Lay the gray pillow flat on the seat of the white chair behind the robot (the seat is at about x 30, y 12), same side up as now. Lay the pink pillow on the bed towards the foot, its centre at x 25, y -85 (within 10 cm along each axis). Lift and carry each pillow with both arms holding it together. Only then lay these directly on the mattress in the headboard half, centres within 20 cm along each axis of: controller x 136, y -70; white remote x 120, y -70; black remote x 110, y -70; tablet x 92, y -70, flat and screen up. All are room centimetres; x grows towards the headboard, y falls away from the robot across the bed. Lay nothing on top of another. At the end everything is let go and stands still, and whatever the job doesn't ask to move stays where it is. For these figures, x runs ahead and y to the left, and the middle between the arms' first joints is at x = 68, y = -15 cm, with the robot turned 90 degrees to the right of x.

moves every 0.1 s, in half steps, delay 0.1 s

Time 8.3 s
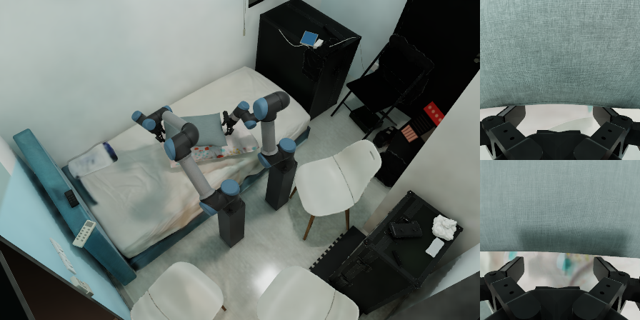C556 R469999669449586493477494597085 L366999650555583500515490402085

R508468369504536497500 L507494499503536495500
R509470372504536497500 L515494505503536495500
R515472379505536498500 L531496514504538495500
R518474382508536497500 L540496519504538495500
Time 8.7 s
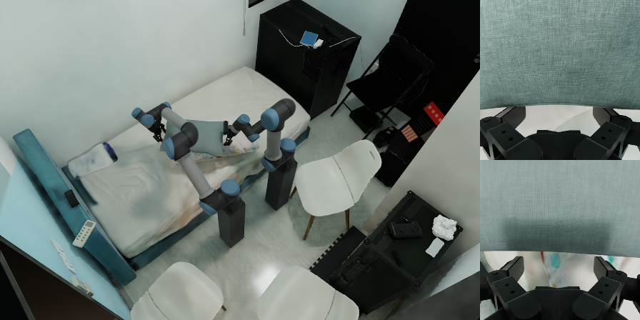C556 R471999644452587506499492600085 L367999649556582488493491401085

R526478393508538497500 L557498529506540496500
R529482396508538497500 L569498537507540494500
R537488407510540498500 L588500543509542495500
R542490411512538499500 L599496544509540495500
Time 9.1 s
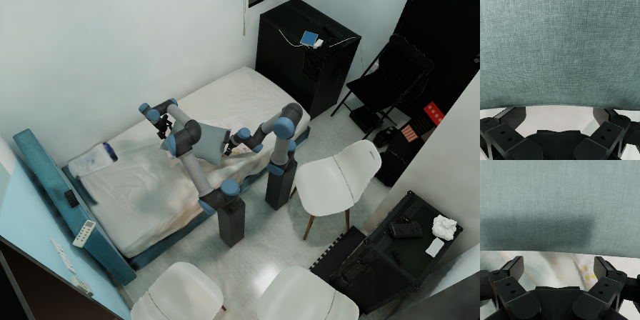C556 R477999624458588521523487597085 L377999654554581478468496405085

R551498420513538500500 L617496544511540496500
R555504424513538500500 L625496545513538495500
R565516431516536499500 L639496539515536496500
R570520436519534498500 L643496534518534495500
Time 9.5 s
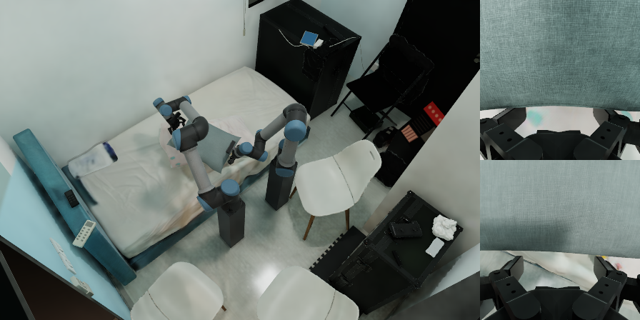C556 R487999608467587538545479587085 L398999662550581471446503416085

R578530442519528498500 L650498519520530496500
R584534444521526499500 L649500512521526497500
R578536452516518499500 L631500499517520497500
R568532459515516501500 L611502495514516498500
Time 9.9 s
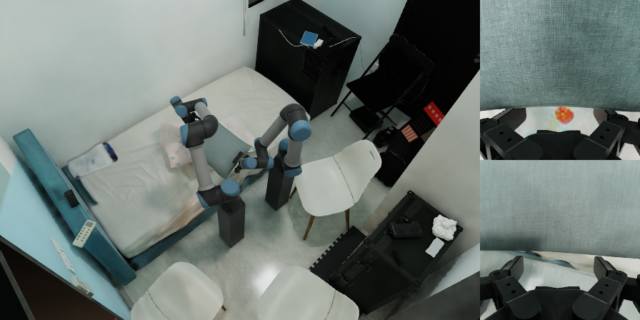C556 R503999597478582553559468574085 L424999666547584472432514428085

R546522473509510500500 L577502492510510498500
R534516480506506501500 L556500493507506499500
R511504492 L527496495
L512494497
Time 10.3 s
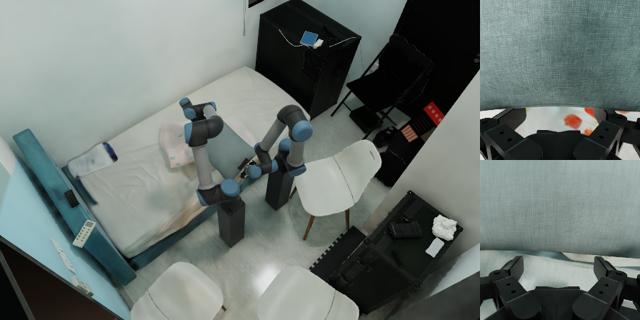C556 R512999592482579558563464569085 L438999665546585473428519433085

R495496502 L503494499
R495496502 L503494499
R495496502 L503494499
R495496502 L503494499
R495496502 L503494499
R495496502 L503494499
R505502494504502502500 L517496497
R517508488504504502500 L532500493503502499500
R540520472506506501500 L561508482505506498500
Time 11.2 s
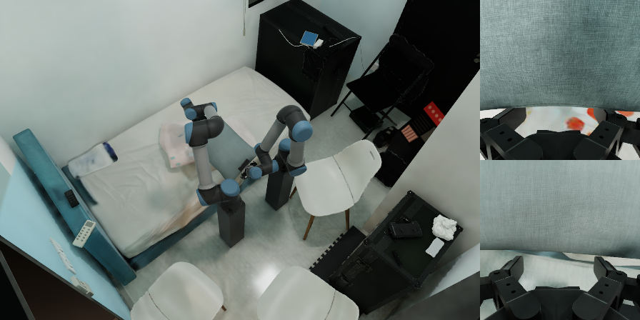C556 R514999591482579559563463568085 L440999664546585474428519434085

R553530463506508501500 L579516473507508499500
R576544441504508502500 L605530454504508500500
R588552426501508503500 L618542442504508502500
R595558410496506505500 L620556424496506503500
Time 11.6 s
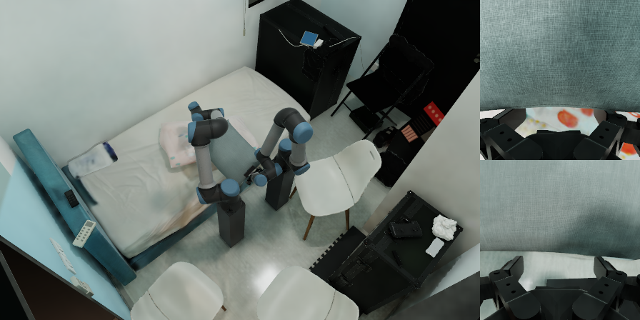C556 R526999583485577562566461564085 L455999658545585474425521438085

R594558403493504506500 L615564415493504506500
R590556397488502507500 L607570404486502507500
R588552393487500509500 L602572400486502507500
R585548390483500512500 L595572392483500508500
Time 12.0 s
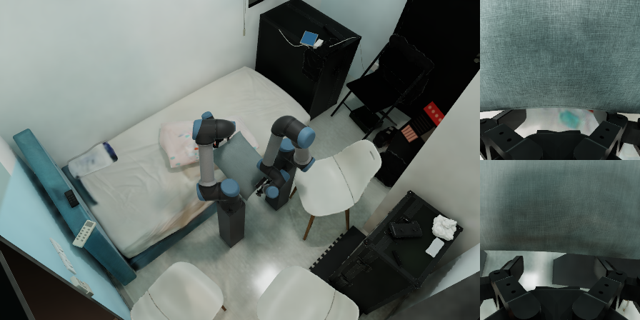C556 R544999565484580558569467565085 L475999643542585468423515438085

R586544388481498513500 L592572389482498509500
R587538386479498512500 L590568383479498512500
R587534384479498512500 L589566381477498511500
R590528383476498513500 L589558376476498513500
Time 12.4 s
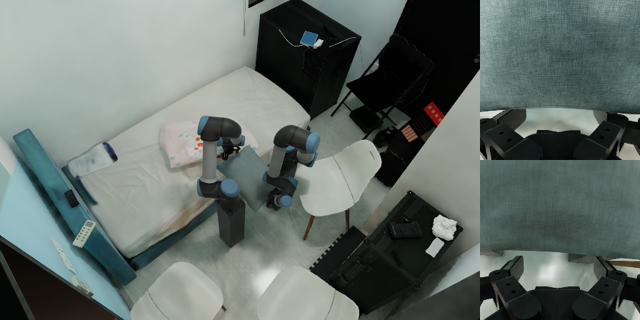C556 R560999545478585548570480568085 L492999622536583459423503437085

R592524384475496515500 L590554374476496513500
R596516384477496516500 L590544370475496515500
R597512382477496516500 L591538368475496515500
R602504386477496516500 L593526367475496515500
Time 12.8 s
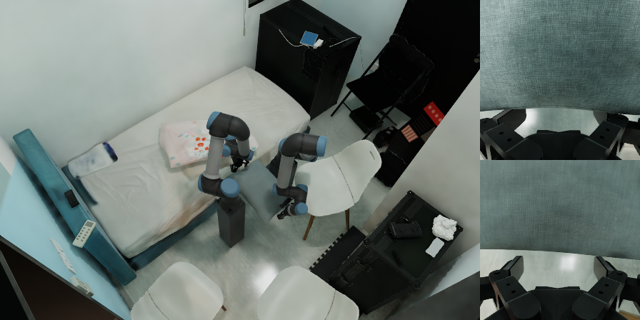C556 R578999523469589534570497572085 L508999599530579447425486436085

R603500389477494516500 L594522370476494513500
R608492396480494515500 L596512371476494513500
R611488400480492515500 L597508373479494512500
R619480410481492511500 L601498379480492510500
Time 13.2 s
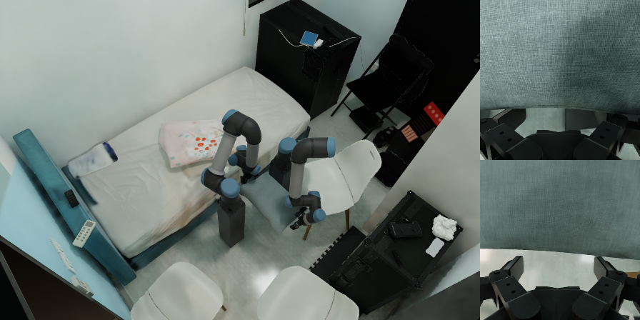C556 R598999502460590519567514573085 L525999576525573437429470437085

R622476418484490510500 L603494385482490509500
R626470438489490506500 L604486401485488504500
R627466451491488505500 L604484410488488501500
R628462476496486500500 L601478430495486496500
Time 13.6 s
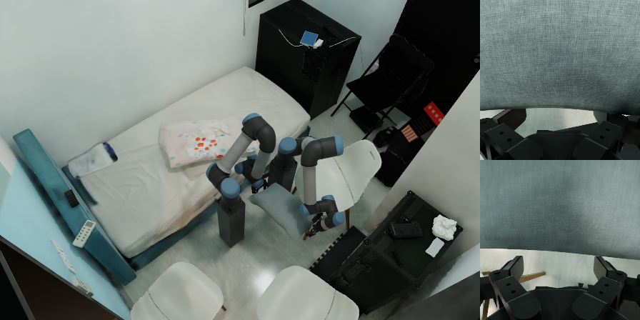C556 R622999488455589508561524575085 L544999556526568431435460436085

R628458491499484497500 L600474443498484495500
R631452517504480491500 L601468463504482491500
R634446530508480488500 L604464471506480487500
R634438549511476485500 L602458484512478484500
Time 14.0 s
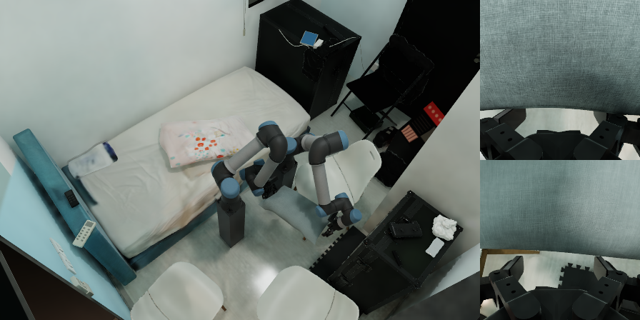C556 R646999488458591503553522582085 L562999546536567434440462429085

R630432557514476484500 L603456488513476482500
R627424564516472485500 L599450491517474483500
R624422565516472485500 L598448489517472483500
R621414561515470487500 L595438476517470483500
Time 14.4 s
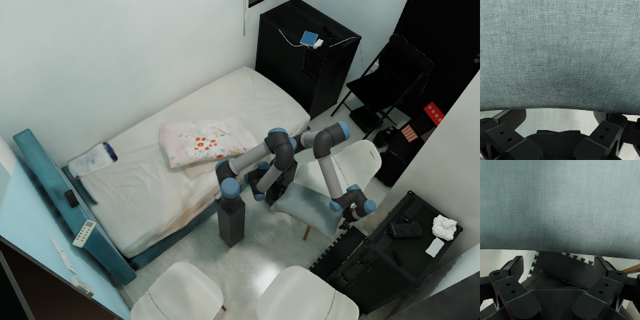C556 R671999499466594505541510591085 L580999544551568447450474418085

R619408558513468486500 L596434465515468483500
R612398548510466489500 L593424444509466485500
R608394544507464490500 L590422432507464486500
R592394545502462492500 L578418417501462487500
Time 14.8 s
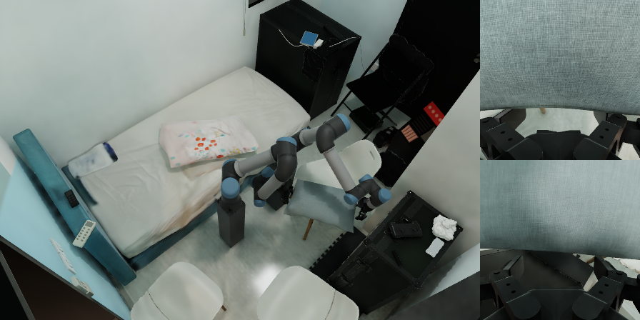C556 R693999509473596507522499598085 L596999537566567466466485407085

R580398551499460493500 L571418414499460488500
R555402576492456494500 L557420421493456490500
R538408597489452495500 L549424428489452490500
R507426627486452493500 L530438455486452491500
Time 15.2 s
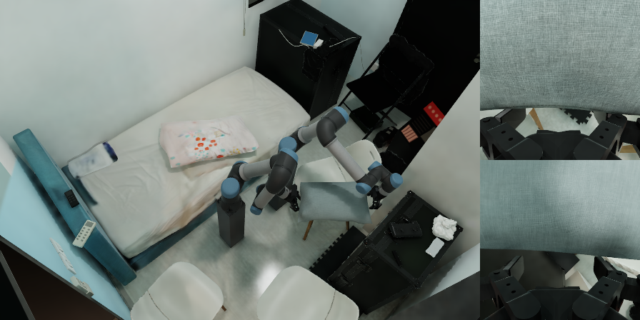C556 R707999521477597499495500600085 L608999522576563484491486401085

R486442637486454496500 L521448474484454492500
R466460648486458496500 L512462499486458493500
R458470646486462498500 L509468509486460493500
R447482645486464496500 L506478520488462492500
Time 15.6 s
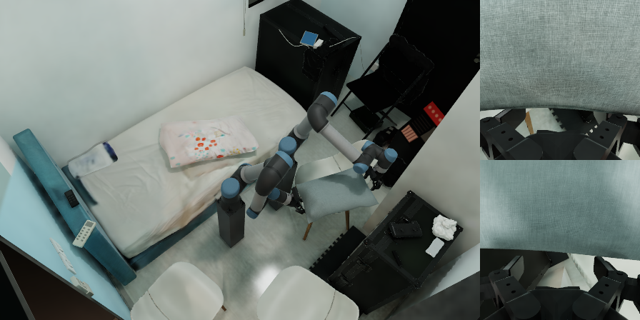C556 R706996547482597485467509594085 L611999518580560501519477404085

R444486644486464496500 L504480524488464492500
R436492642487464494500 L505486531488464492500
R432496640487466494500 L506488534488464492500
R425504637489466495500 L507496537490464493500
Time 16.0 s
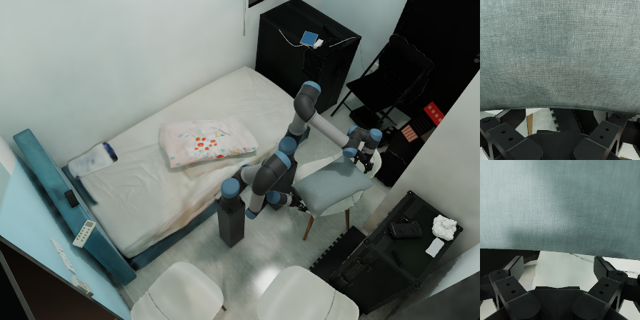C556 R695994575491596474447517583085 L611999522580558515539470413085

R421510635490464498500 L509498537491464491500
R416520628490462498500 L510508536493462492500
R411528624493462497500 L513514535494460493500
R405546608494462499500 L514530522496458498500
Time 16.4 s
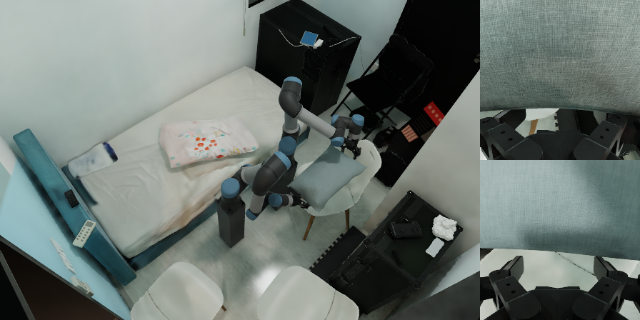C556 R681997600500595468430523568085 L612999528577557530556464426085

R400558595496460503500 L517540515497458501500
R412572565497462507500 L521548499497460505500
R423574546499464511500 L525550490499462506500
R439580527498468514500 L532548480499466511500
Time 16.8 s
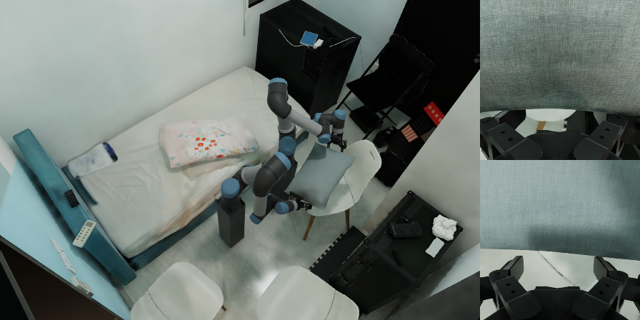C556 R664999617506594467415522548085 L614999530565559548574465443085

R444580520497468516500 L539544478499466513500
R453582520493466519500 L555538482495466515500
R454582523492462521500 L568534488494462517500
R460588530487458523500 L589528498489458519500
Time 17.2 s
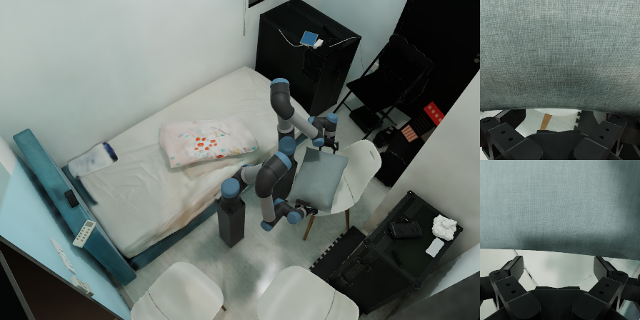C556 R654999622503594466405513528085 L622999526547566559588473461085

R461590532485456522500 L604524505486456520500
R466596535482456520500 L621522519483454518500
R469598532480456519500 L626524528483454518500
R478606527480462515500 L614540536484460515500
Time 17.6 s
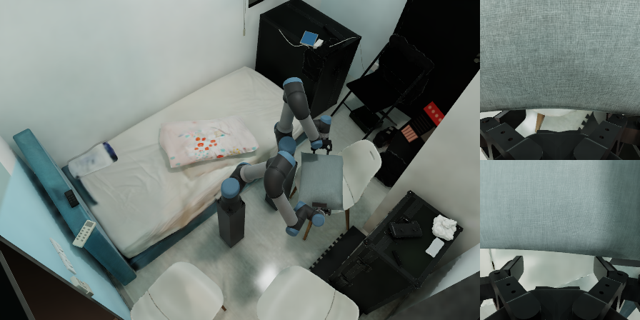C556 R647999629501591459400501500085 L641999526521576562598483489085

R485612522481468511500 L599556538486466511500
R494604513489480506500 L564570532491480505500
R499594506492488503500 L542572524493486501500
R502570501 L515564516
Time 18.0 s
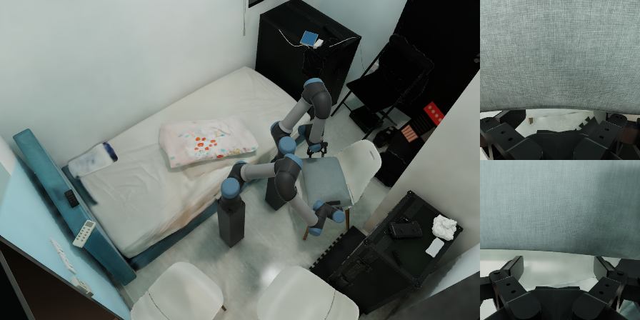C556 R645999633503587451402494482085 L657999530505582557599489508085

R503558499 L509552513
R505540498 L503538512
R505534498 L504532511
R505522498 L504522511
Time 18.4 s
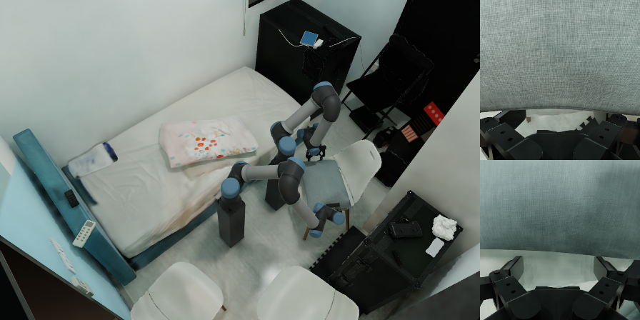C556 R644999633503587450402493481085 L658999531504583556599489510085

R504516497 L504516511
R504506497 L504508511
R504502497 L501502512
R505498498 L501498512
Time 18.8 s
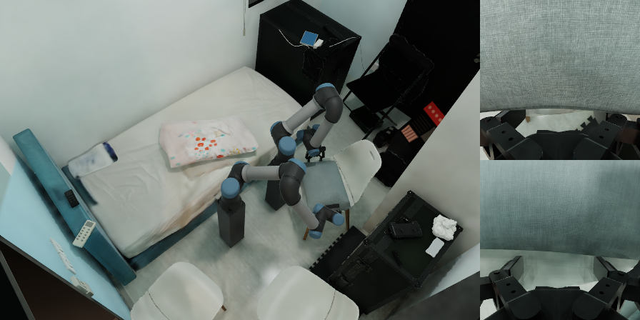C556 R644999633503586450402493481085 L658999531504583556599489510085

R505498498 L502498510
R505498498 L504496511
R505498498 L502496510
R505498498 L501496512
R504498497 L502496510
R504496502 L502494505
R505492504 L503492504
R504486515 L503484493
R503480521 L508476484
R504462533 L510458469
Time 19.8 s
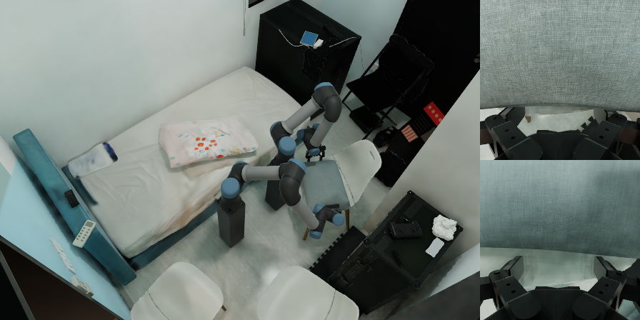C556 R644999635503586450402493481085 L658999530503582557599490510085

R504448539 L513444462
R505418542 L513414458
R501398540 L512392461
R503400526 L494386462506510505500
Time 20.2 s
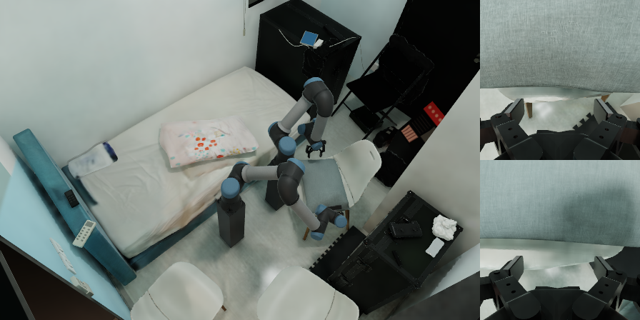C556 R644999641503586449402492481085 L659999524502582557599490510085

R503416517 L476392462513518510500
R506448507 L442464453523536522500
R507464510 L421528447527544528500
R508480511 L400580449527552532500
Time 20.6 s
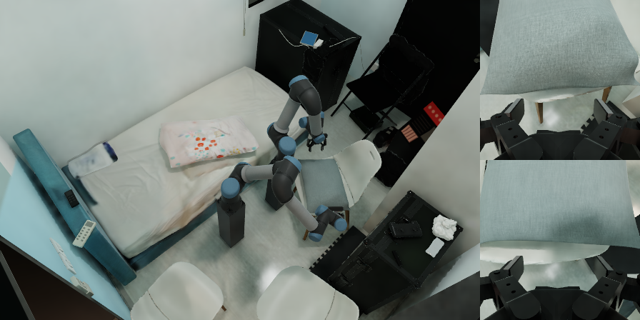C556 R643999644503586449402493481085 L652999516504577564600499495085

R510480511503502499500 L396586458520550532500
R509484513 L386590471513548533500
R508486515503504499500 L380588479509544533500
R509490518503504499500 L372580500502542534500
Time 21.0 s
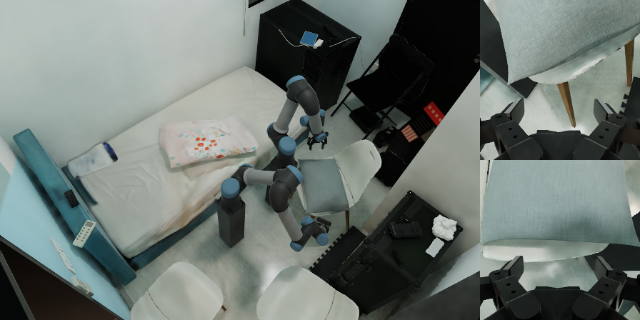C556 R644999646503587450402493482085 L632999509510570571591522466085

R510490520504506500500 L370576514496538536500
R510492522504506500500 L369568538490534540500
R510494525504506502500 L372562552486530540500
R510496525 L377554573482526542500
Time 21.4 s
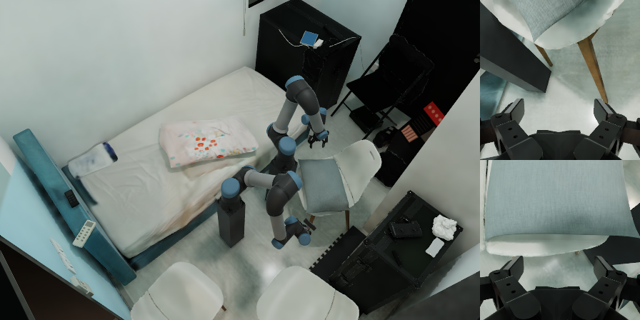C556 R645999649500588452401492486085 L607999513509574567573541445085

R509498524502504501500 L385548581480522543500
R506502525503506499500 L390542592475518544500
R506504525504508500500 L391540595472516545500
R505504527504506502500 L392536598469514543500
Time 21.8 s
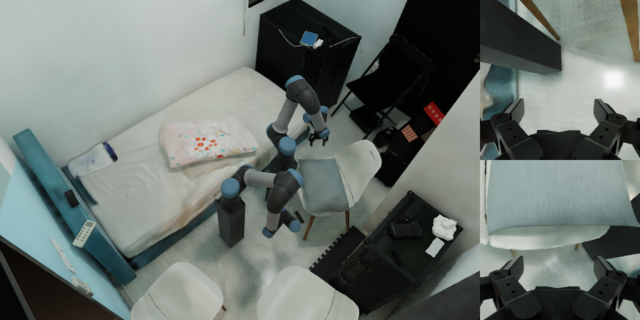C556 R646999654498588453401492489085 L586999528496583555552549430085

R506504525502506501500 L391534595467514542500
R505506527502506501500 L391530590462512538500
R503506526502508501500 L391530586459510536500
R503506526504506502500 L393526578453508529500
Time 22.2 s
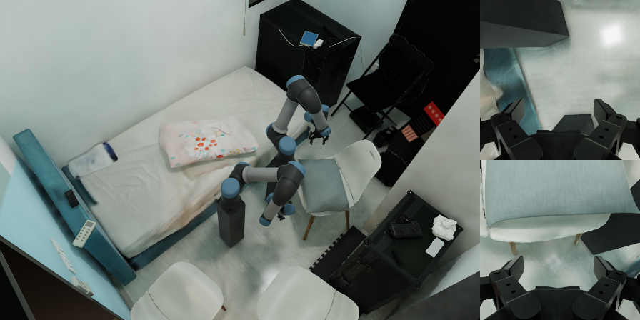C556 R646999658495589455401491493085 L566999545477590537532543416085

R503508526502506501500 L392522571451508525500
R501508527502506501500 L392516560448506517500
R500510529502508501500 L394514552446506512500
R498508528502508501500 L399508541445504501500
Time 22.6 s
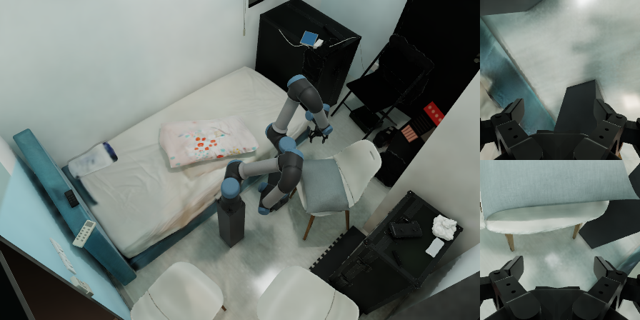C556 R646999663492589456401490497085 L546999557464593509523518404085

R498510528502508501500 L402506534444504496500
R495510529502508501500 L408498526447502486500
R495512531502510501500 L415494522448500480500
R492510532502510501500 L423486517453498469500
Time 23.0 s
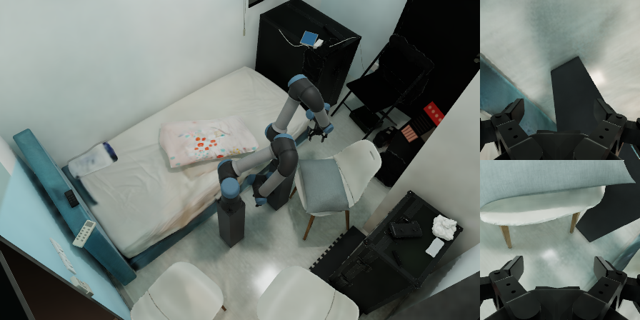C556 R645999668489590457401489502085 L528999563467592477521483404085

R491510533501510503500 L430482518457496464500
R487510533501510503500 L433470520468494456500
R483510536500512500500 L436462523471494453500
R474508536500514500500 L438446533482490449500
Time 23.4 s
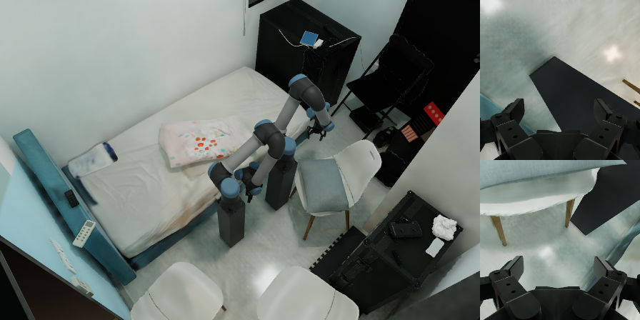C556 R643999674485590459401488509085 L515999566490587453515454412085

R470508541500516500500 L438438544489488448500
R461506541500518500500 L427422552502482453500
R454504542499518497500 L418414557508482455500
R446502541497520496500 L406406555514480465500
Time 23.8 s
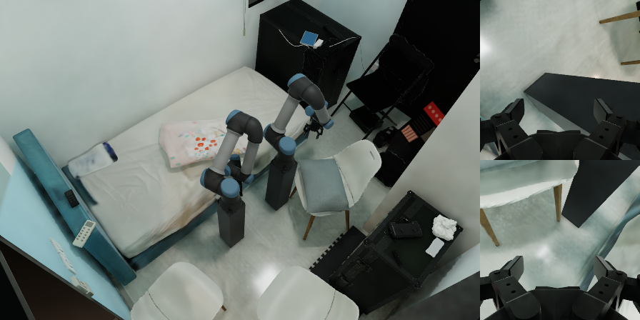C556 R636999681481590460403488519085 L502999573521583448506446416085

R441500541496520498500 L398406554516480470500
R437498539496520498500 L386408546519476478500
R435496536497518496500 L381412541523476480500
R434498533497518496500 L373418535524476482500
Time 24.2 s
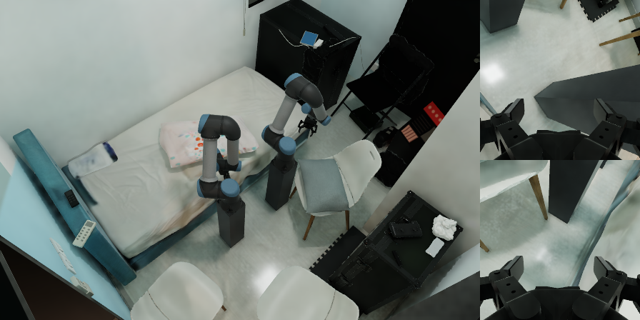C556 R625999688477589461406489531085 L483999582542581460509452412085

R433496530497520496500 L369422534525478485500
R433498530495520496500 L362428530523478489500
R433498530495518496500 L358432529524478491500
R432500532495516496500 L352436528522480495500
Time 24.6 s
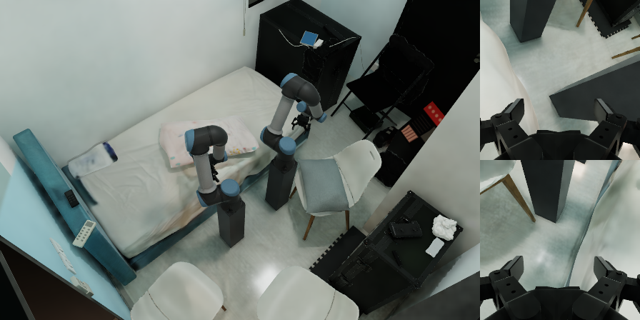C556 R612999693474589462410493543085 L459999587555581478518464409085

R434502533495516497500 L349440526520482496500
R436504532495518497500 L345446529517484497500
R438506533495518497500 L344450531515486496500
R436506532495518496500 L344460535511488496500
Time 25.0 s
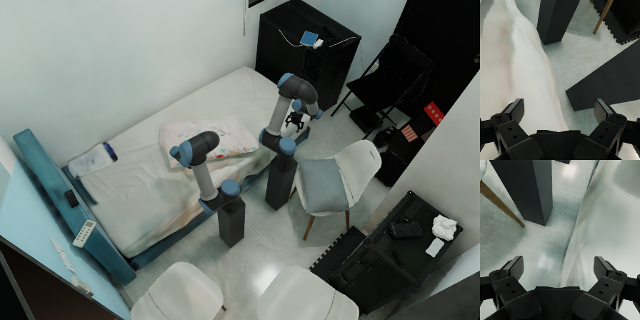C556 R599999698472588461415496553085 L432999591559580494527473407085

R437506535495516496500 L344468540508490497500
R438506533496516498500 L345478544505494498500
R439506536496516498500 L346484547505496498500
R437506535495518497500 L348496550504496497500
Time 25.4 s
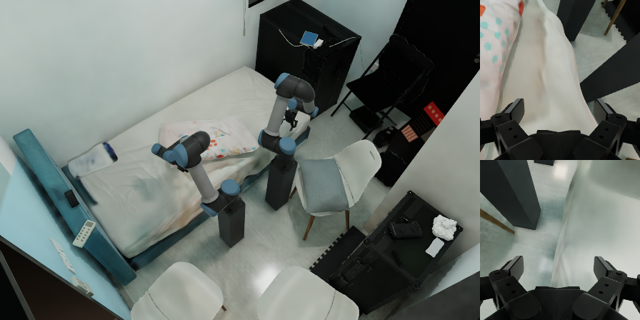C556 R588999704469587462421499562085 L404999599561579501532477408085

R437506535495518496500 L349502553
R435504536495520496500 L353510559503496499500
R435502536496520498500 L356516563
R433498539495522497500 L360522567504496502500
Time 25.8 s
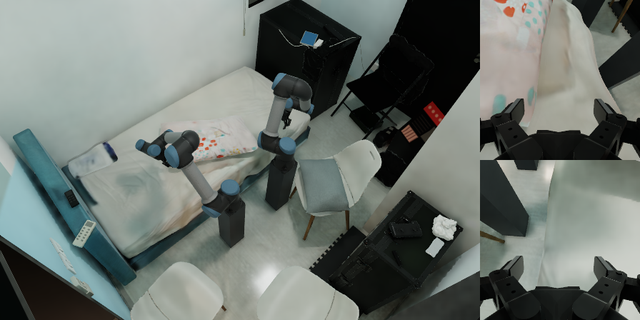C556 R576999710466587463429503571085 L377999610562578504533478408085

R433498539496522498500 L361524570505498504500
R428496541495524497500 L365528576507496508500
R424496539496524498500 L370530580509496509500
R411500540495526497500 L379538589510494511500
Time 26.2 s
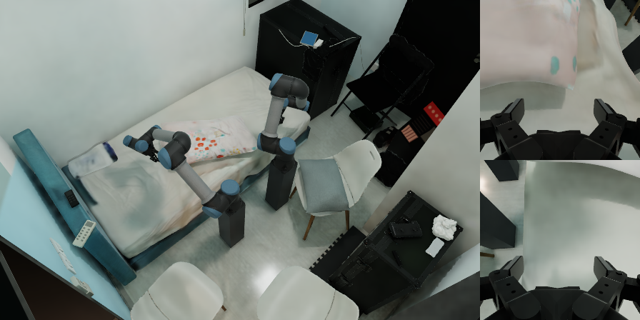C556 R562999717462586465440506580085 L353999623560580508536482408085

R403506538495528497500 L383542593512496512500
R385528528494528499500 L418566601511494514500
R372546518496526500500 L448584606513494515500
R386562498496518500500 L499592586508496511500
